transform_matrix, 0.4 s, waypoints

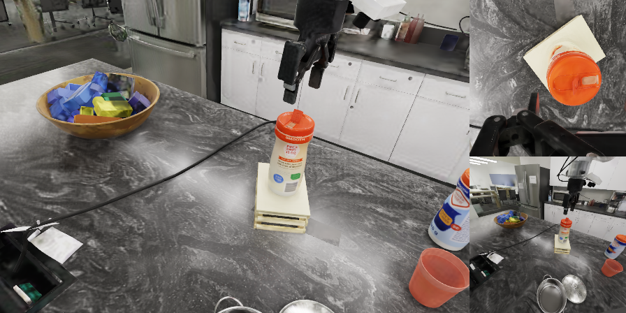R 560 60 284, 1 0 -100, 9 100 0, 87. Camera 387 559 517, 42 -68 -59, -83 -56 5
matrix: -0.995 0.094 0.014 0.560 0.094 0.996 0.001 0.060 -0.014 0.002 -1.000 0.284; gripper: 0.087

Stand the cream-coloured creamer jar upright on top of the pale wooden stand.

matrix: -0.996 0.093 0.005 0.562 0.093 0.996 0.002 0.060 -0.005 0.002 -1.000 0.281; gripper: 0.088
